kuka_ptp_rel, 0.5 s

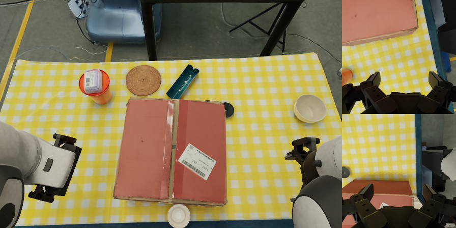R joints -4 -46 -3 -151 -1 104 43, 307 -290 349, 0 2 -100, -100 7 0, 85. L joints -3 -40 2 -155 -1 117 58, 341 236 300, 4 -5 -100, -97 24 -5, 85. Camera 249 -17 878, 38 -1 -92, -1 -100 0

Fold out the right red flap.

R: PTP_REL {A1 -1.39, A2 -1.77, A3 -1.39, A4 1.69, A5 -1.22, A6 -3.07, A7 -1.15}
L: PTP_REL {A1 -7.19, A2 2.01, A3 5.27, A4 0.23, A5 -4.13, A6 5.22, A7 15.35}
